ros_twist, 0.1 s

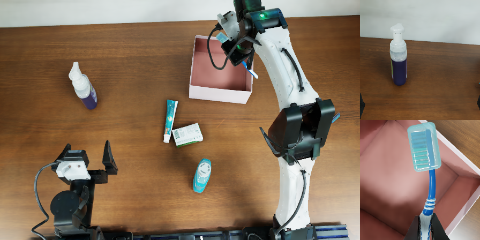R 523 -165 153, 35 3 -94, 51 -84 16, 9. L 242 246 175, 99 -1 -14, 0 -100 9, 98. Camera 20 25 910, 36 -2 -93, -4 -100 0

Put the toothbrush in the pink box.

right_twist: {linear: {x: 0.000, y: 0.002, z: -0.031}, angular: {x: 0.00, y: 0.02, z: 0.05}}
right_gripper: {position: 0.000}
left_twist: {linear: {x: 0.000, y: 0.000, z: 0.000}, angular: {x: 0.00, y: 0.00, z: 0.00}}
left_gripper: {position: 0.098}
